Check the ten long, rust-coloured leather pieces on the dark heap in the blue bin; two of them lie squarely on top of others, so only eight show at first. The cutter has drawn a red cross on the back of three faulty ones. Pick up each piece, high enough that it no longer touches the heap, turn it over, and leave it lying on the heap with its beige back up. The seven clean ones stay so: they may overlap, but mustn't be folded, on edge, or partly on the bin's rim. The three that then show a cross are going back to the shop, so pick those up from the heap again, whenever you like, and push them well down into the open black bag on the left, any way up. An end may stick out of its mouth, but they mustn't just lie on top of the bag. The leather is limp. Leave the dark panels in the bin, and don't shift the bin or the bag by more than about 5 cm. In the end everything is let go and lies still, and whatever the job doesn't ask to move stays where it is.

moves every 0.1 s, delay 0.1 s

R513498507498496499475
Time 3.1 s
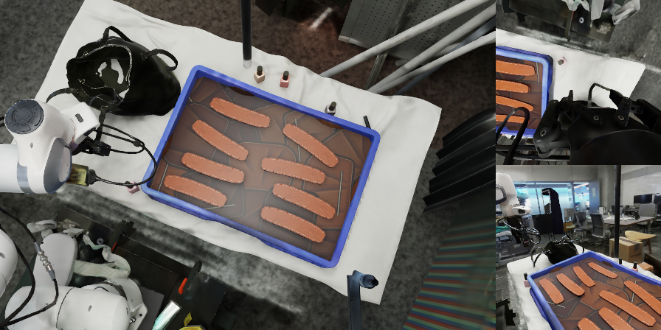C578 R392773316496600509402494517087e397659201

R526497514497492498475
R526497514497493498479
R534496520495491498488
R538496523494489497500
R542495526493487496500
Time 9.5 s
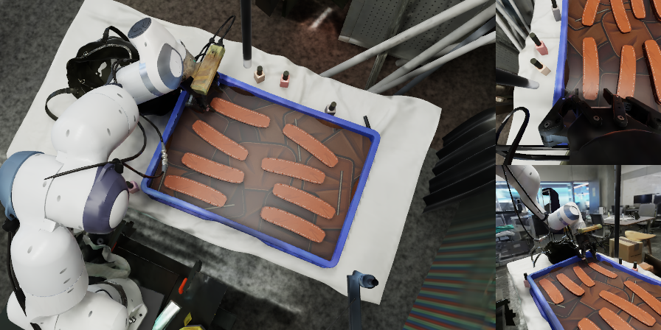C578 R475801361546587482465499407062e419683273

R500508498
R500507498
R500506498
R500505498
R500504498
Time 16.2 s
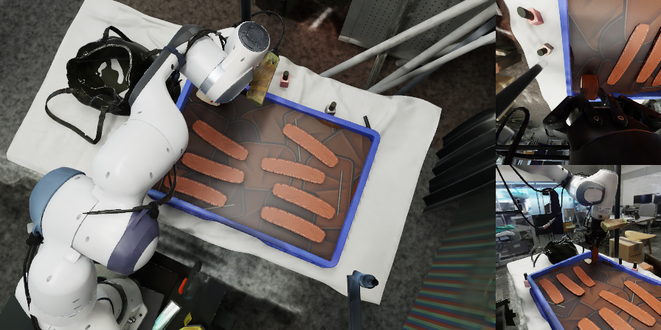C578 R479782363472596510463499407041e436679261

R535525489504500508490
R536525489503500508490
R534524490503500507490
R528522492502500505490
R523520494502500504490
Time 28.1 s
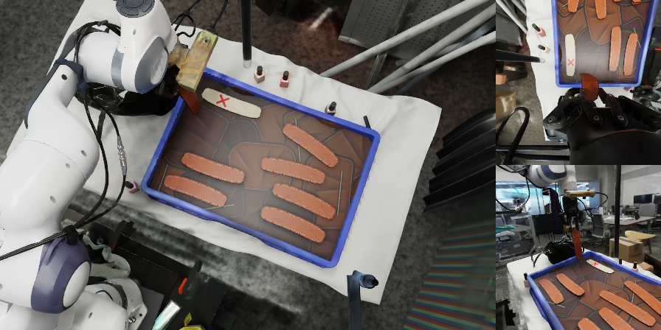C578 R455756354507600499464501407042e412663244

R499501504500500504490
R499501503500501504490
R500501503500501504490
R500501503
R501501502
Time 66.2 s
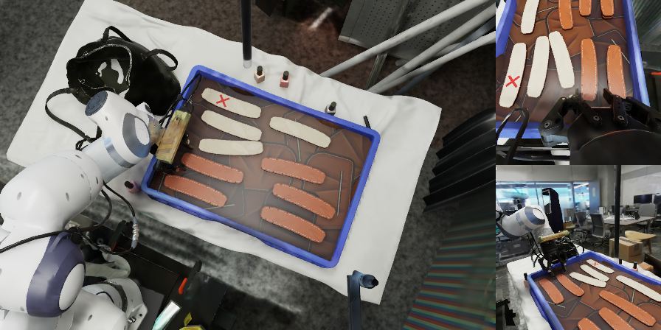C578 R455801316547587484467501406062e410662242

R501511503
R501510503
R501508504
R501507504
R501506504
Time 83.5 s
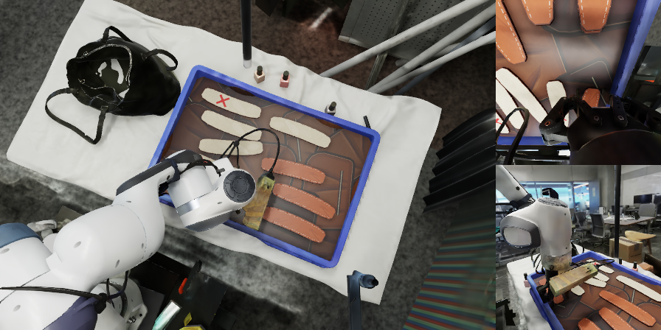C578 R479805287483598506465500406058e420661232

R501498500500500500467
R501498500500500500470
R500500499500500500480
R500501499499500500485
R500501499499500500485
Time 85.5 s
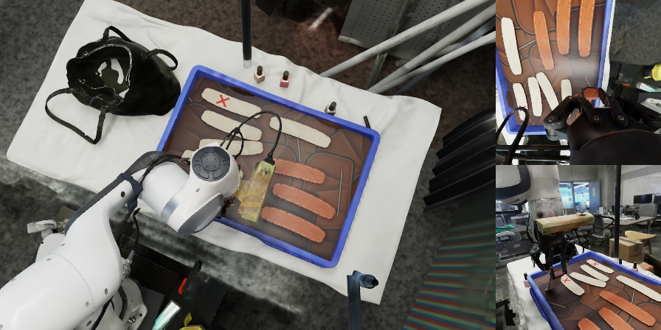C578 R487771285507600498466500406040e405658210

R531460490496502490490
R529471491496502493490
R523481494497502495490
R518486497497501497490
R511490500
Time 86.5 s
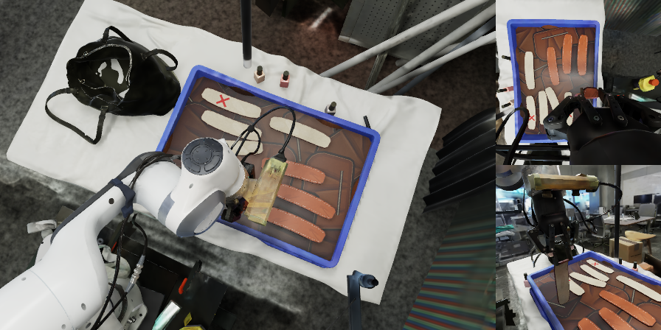C578 R498757280520598493464501407040e401658206

R505497502
R504499502
R503500502
R501501501
hold
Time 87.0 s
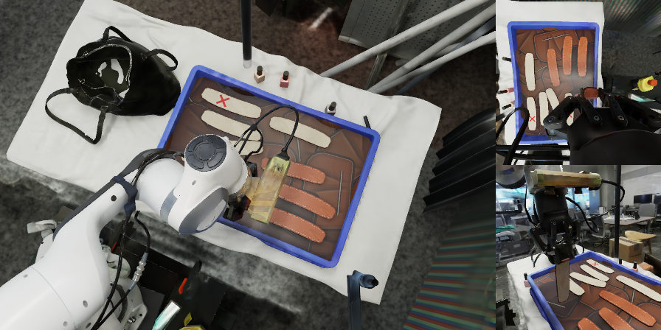C578 R499756280520598492463500407040e402658207

hold
hold
hold
hold
hold
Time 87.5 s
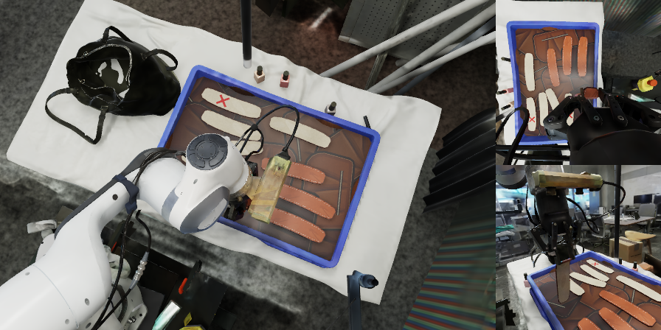C578 R499757280520598491463499407040e402658208

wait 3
R496511501500500497490
R493523503499500494490
R486536505498500491490
R480544508497500489490
R477545509497501490490
R473542511498501490490
R470538512499501490490
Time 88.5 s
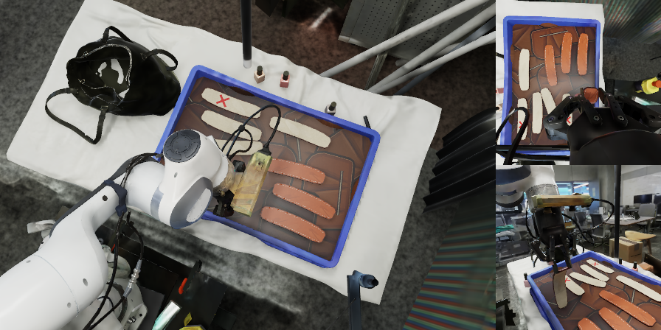C578 R493767283529595487465498407040e401658209

R470533512499501490490
R467531513499501490490
R464529514499501491490
R465528515500501491490
R463528516500500492490
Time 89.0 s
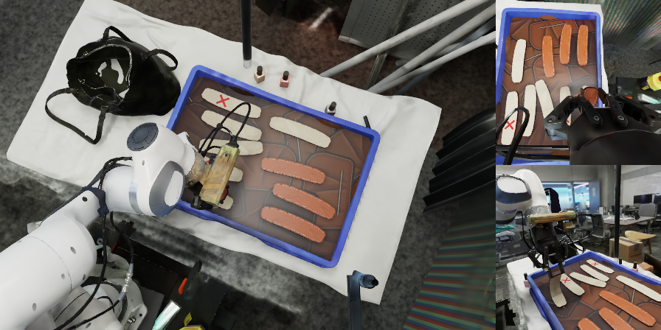C578 R481777287540590482464497407040e400658213

R461529517500500492490
R462528516500500493490
R461530516500501493490
R461531515499501494490
R463530514499501494490
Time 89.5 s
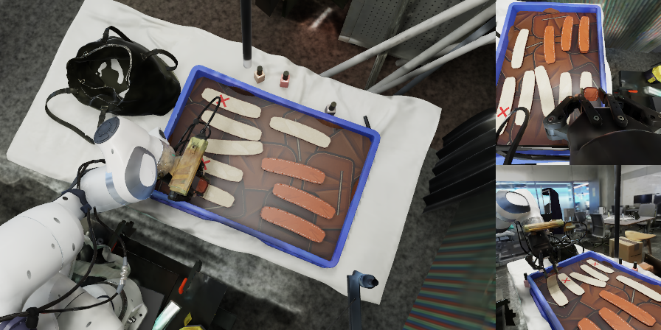C578 R467785293549585481465500406040e399658218

R469528511499501496490
R476524509499501497490
R486518506
R494513504
R498509503500502499523
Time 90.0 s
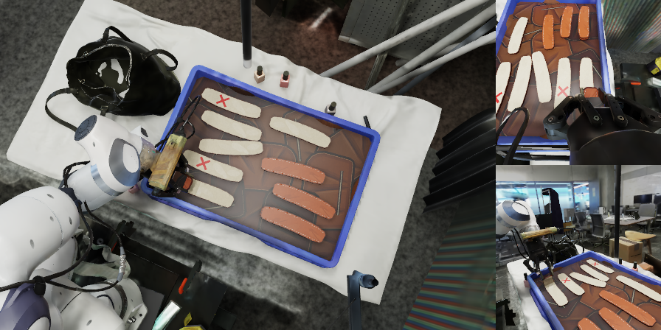C578 R457792296552583480465499406040e401658224

R500506502500502499523
R500505502500501499522
R499505502500501499513
R499505502500501499505
R499504502
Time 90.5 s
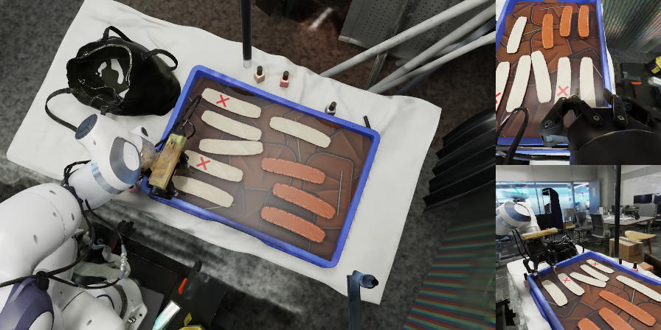C578 R457793297553582479464499407062e402658226

R499503501
R499502501
hold
hold
hold
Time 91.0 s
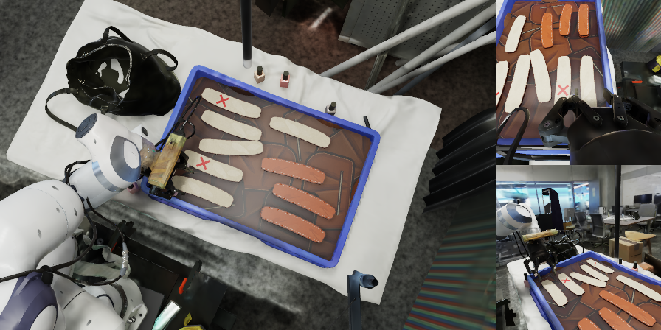C578 R457795297553582479463499407063e403659228

hold
R513494503501499500500
R527490507501498501500
R540488510501497502500
R549488511501497503500
R548491512501496504500
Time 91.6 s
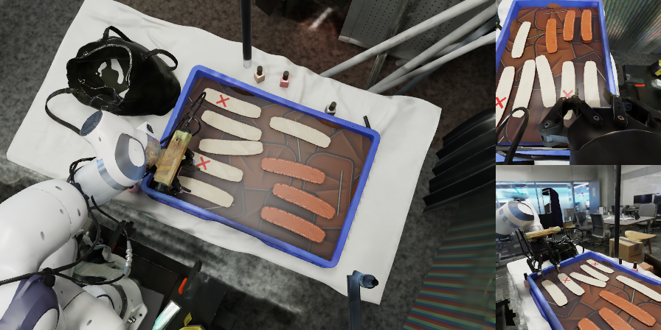C578 R463791299554582480464501407063e404659228

R548496514501495505500
R547500515501495505500
R545502515501495505500
R547505516501495504500
R549506517501494504500
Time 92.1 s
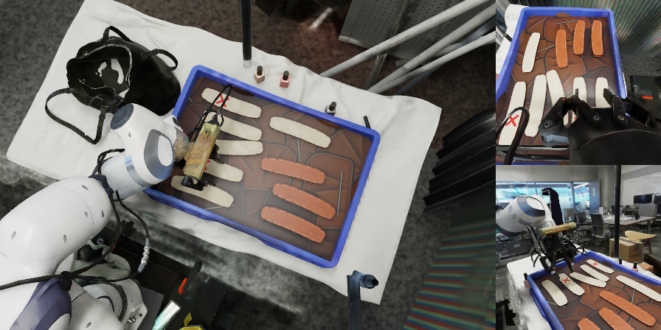C578 R478788303553583481466500406063e409659230

R547507516501494504500
R548510516501494505500
R549513517501494505500
R547514517501495504500
R544515516501495504500
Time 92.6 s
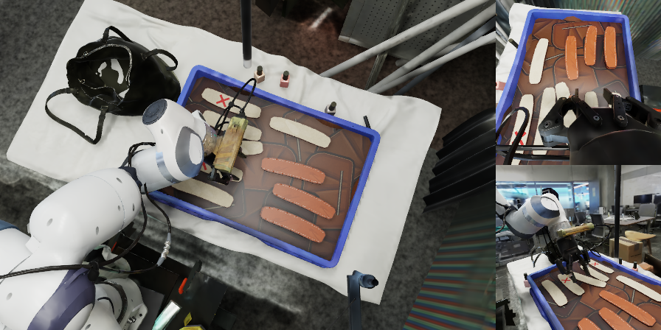C578 R495790307551585483470500405063e417662237

R538515514501495503500
R533513513502495503500
R526511510502495502500
R522508509502496502500
R519507507502496502500
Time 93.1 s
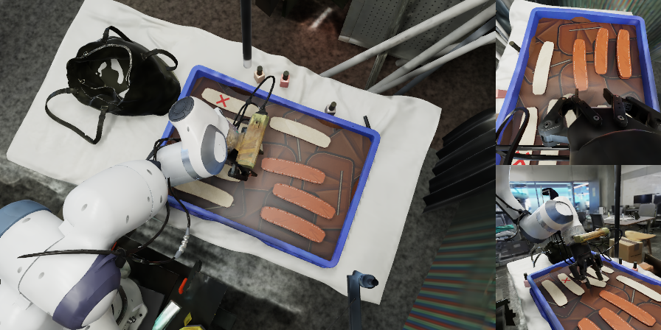C578 R506794311550585484472499404063e425666244

R517505507502496502500
R516505506502496502500
R515504505502496502500
R514504504502496502500
R514504504502496502500
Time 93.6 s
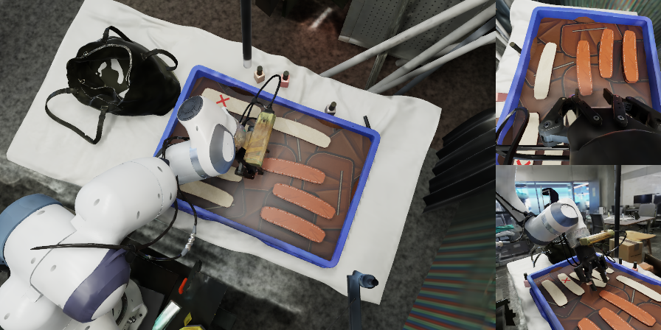C578 R510796313549586485473499404063e428667246

R512503504502496502500
R510502503502497502500
R508501503502497502500
R506500502502497502500
R505500502502497502500
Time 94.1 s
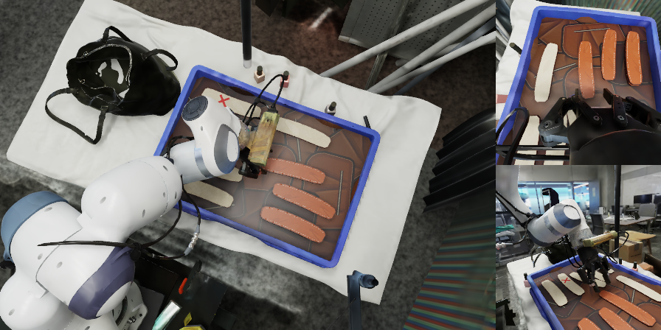C578 R512797313549586485473499404063e429668247

R505500501502497502500
R504500500
R502500500
R500501500
R498501501
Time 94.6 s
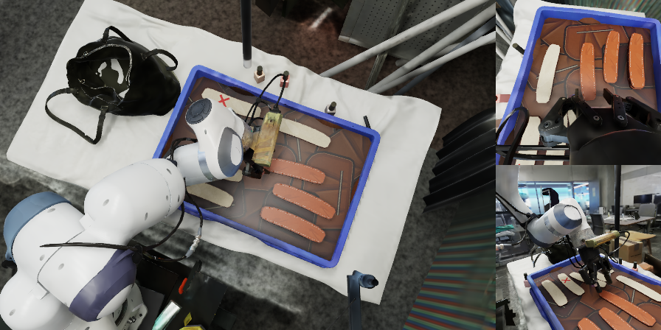C578 R514797313549587488476500403063e430668247

R497501501
R498501500
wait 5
R498505500
R498510500
R498513500
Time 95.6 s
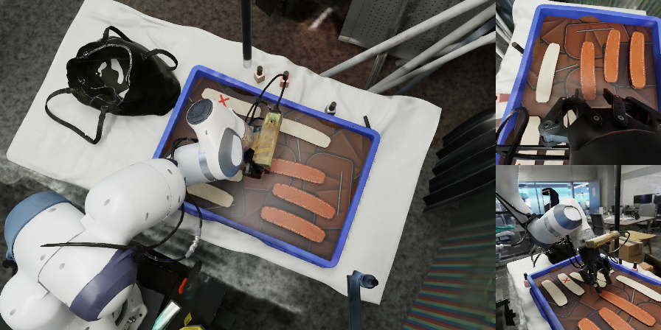C578 R514797314548587488476500403063e430669247

R499513500
R500512500
R502510500
R503509500500501497500
R504506500500501497500
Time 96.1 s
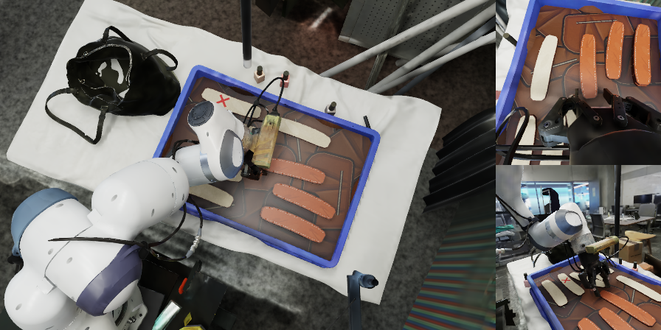C578 R512802313546588488476499403063e432670248

R504505501501501497500
R505503502501501497500
R505502502501501497500
R505500501501501497500
R506499502501501497500
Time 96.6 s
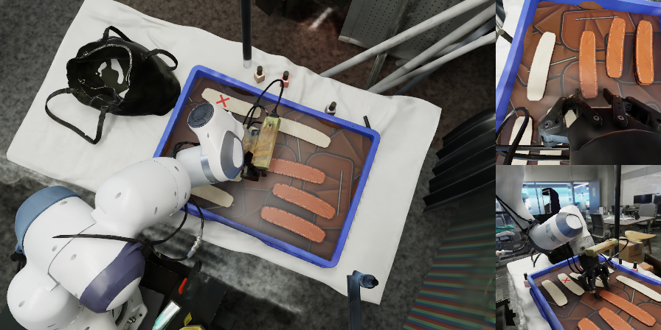C578 R512804313546588488476499403063e433671249

R506499502501501497500
R505499502
R503500501
hold
hold
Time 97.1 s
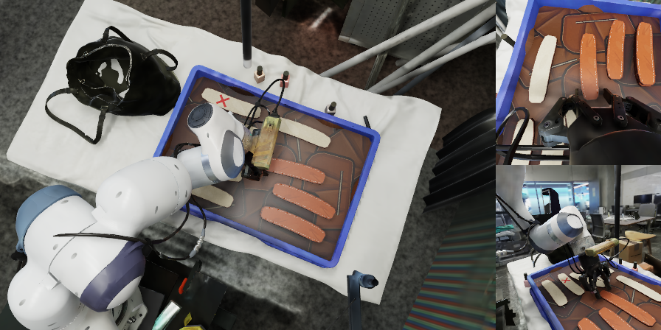C578 R513804313548587488475500403063e433671250

R500500500500500500463
R500500500500499500463
R500500500500499500466
R500500500499500500476
R499501499499500500483
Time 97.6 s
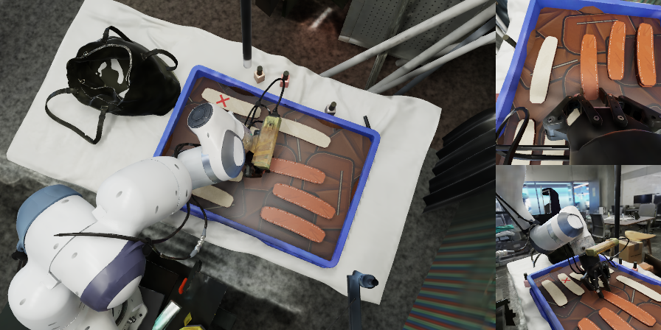C578 R514804314548587488475500403042e433671250

R498501499499500500484
R499501499499500500484
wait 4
R498489499500500503490
R496477499501500505490
R494457499502500509490
R492438499503500512490
R490424498504499514490
R488418497505498515490
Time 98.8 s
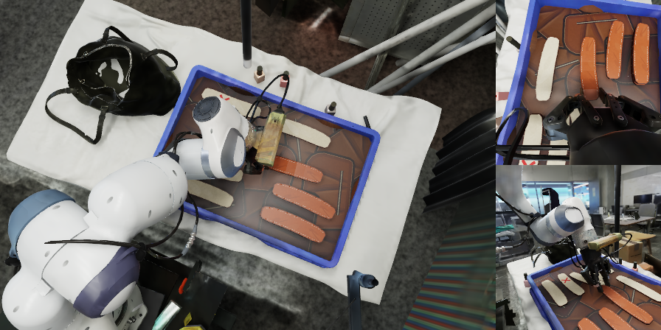C578 R513797315540591489474500403042e430669247

R484419497505498517490
R482422498505498518490
R484430511505500518490
R487437524506502518490
R493453532506503515490
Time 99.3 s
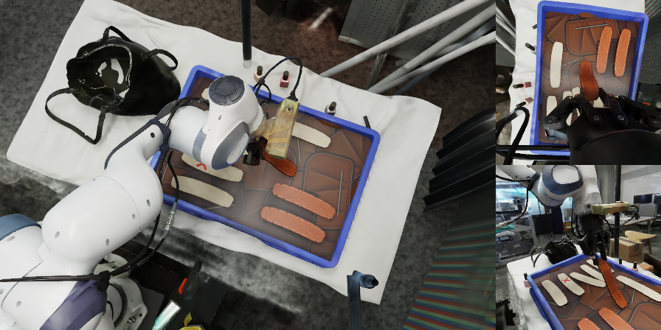C578 R508770316521598493472499404042e422663237

R498467533505503512490
R502480529504503509490
R503489524503502507490
R503492521502502506490
R502492519502502506490
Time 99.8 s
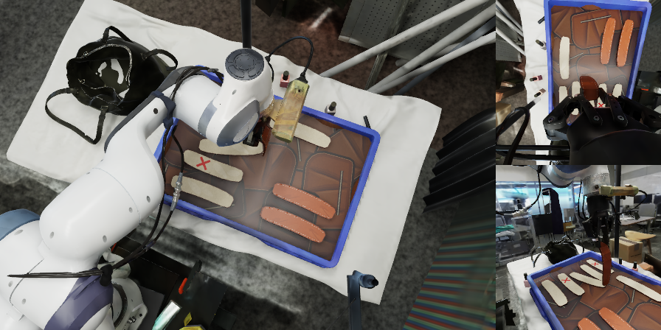C578 R507760325510599496468500405042e424664240

R501490517502503505490
R501489516503503505490
R500490514503503504490
R500490514503503504490
R499490514503503504490
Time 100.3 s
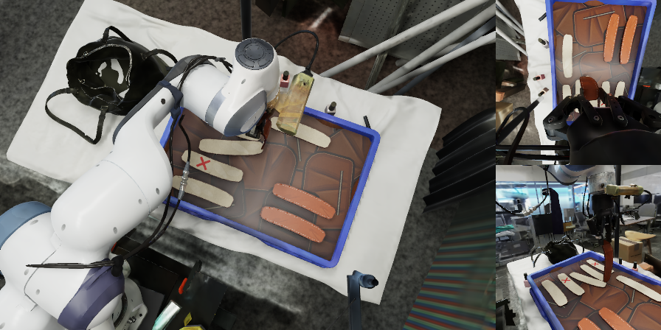C578 R507759329507600496466499406042e427666243

R499491512503502503490
R499491509502501503490
R498492507502501503490
R498492505502501502490
R498493505502501502490
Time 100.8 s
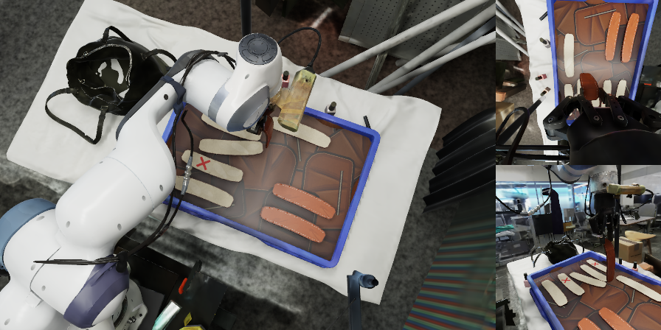C578 R508758331506600497465499407042e428667244

R497493505502501502490
R498493504
R499495502
R501498500
hold
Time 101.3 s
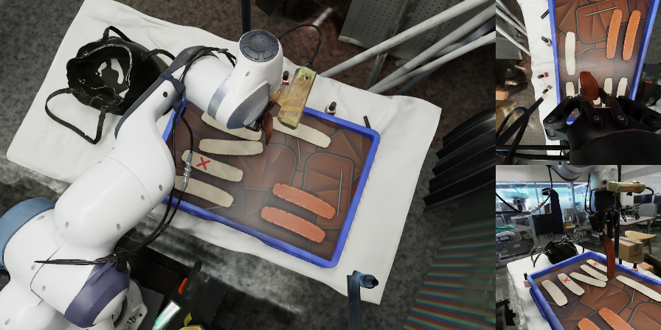C578 R507756333504600498464500407042e428667244

R501501498
hold
hold
R502513499502499504490
R505524498503499507490
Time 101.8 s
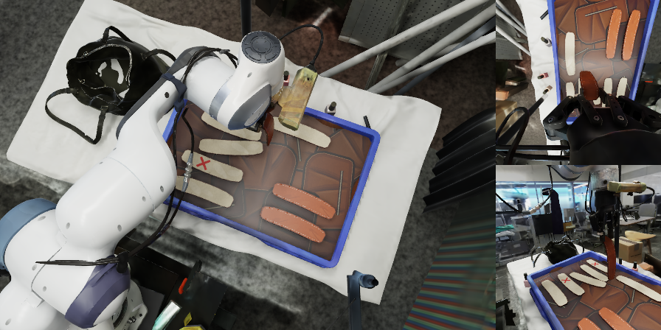C578 R507757333503600498463500407042e429667244

R513536494504499510490
R521542492505499511490
R526541493505498511490
R533537493506498510490
R538533492506498509490
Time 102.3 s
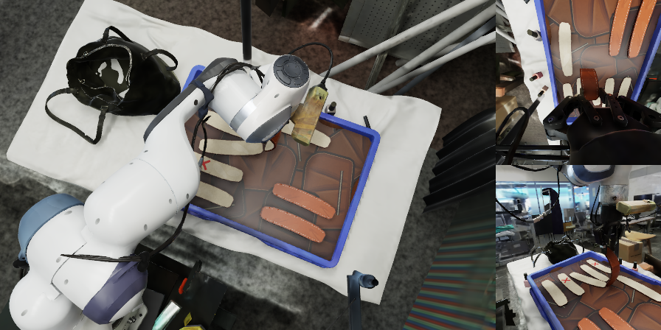C578 R511769329489599502462498408042e436671246

R538528492506498508490
R540525491505498509490
R540523490505498509490
R540521490504498509490
R542522490504497509490
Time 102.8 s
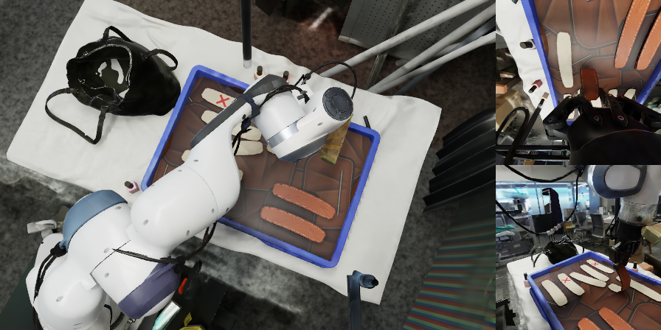C578 R524779325477597509461500408042e449679248

R543523489504497509490
R542523490504497509490
R542525490504498508490
R543526491504498507490
R541525492503498506490
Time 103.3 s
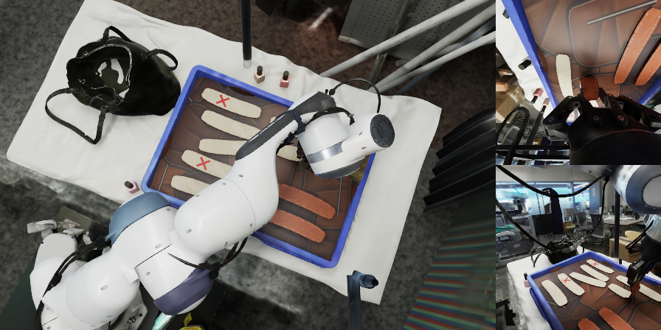C578 R537787319466593514462499408042e462693248

R536523495503497504490
R531520497502497503490
R521515502501497501490
R513510504
R508505506500498499521
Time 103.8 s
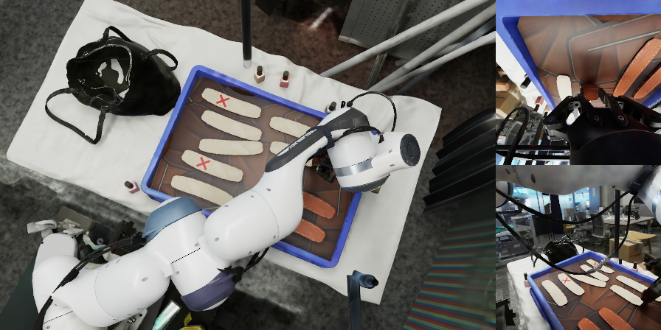C578 R548794315460590516462499408042e472708248

R504501505500498499521
R502500505500498499521
R501500504500498499512
R500501504
R500502503
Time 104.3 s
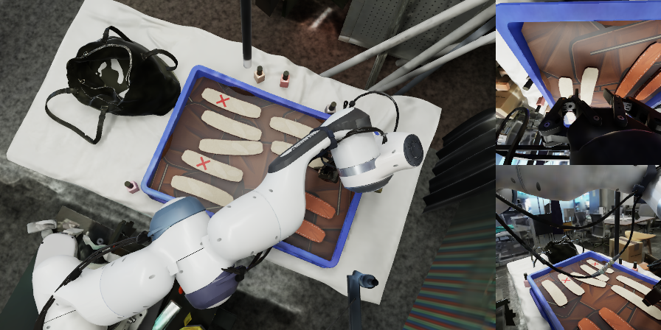C578 R549794316459590517462500408063e473711249

R500502502
hold
R501501498
R501500497
R501500497
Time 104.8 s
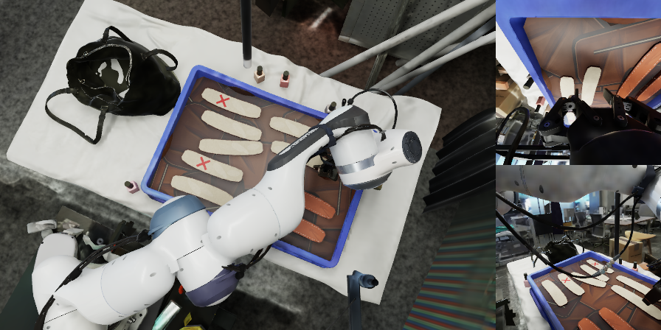C578 R549795317460590516463500407063e473712250

hold
R502494487
R503490475
R504487461500501500500
R503485452
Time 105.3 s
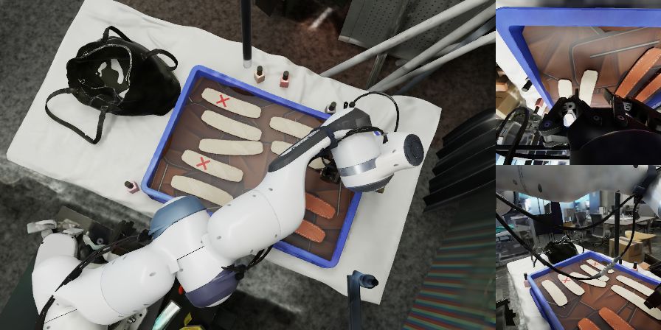C578 R551795313461591515464500407063e473712249

R500486451500502501500
R497490450500503501500
R495495450
R494499455
R494503461501502500500
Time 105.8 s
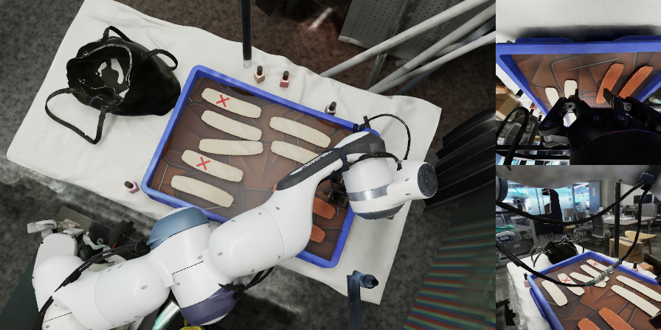C578 R555792296460591515462499408063e473706242

R494506467
R494507473
R493506480
R493504484
R493503487501502499500
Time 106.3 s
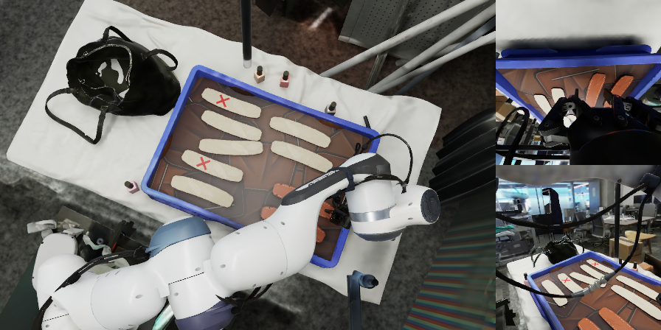C578 R556795285460590516461499408063e473703238

R494502488
R494502488
R494501490
R494501490
R494502491
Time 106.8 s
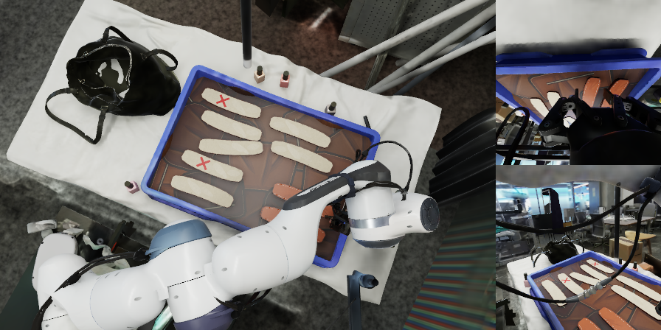C578 R556797282460590516460499408063e473702237

R494501493
R494499495
R493498497
R494497498
R493497498
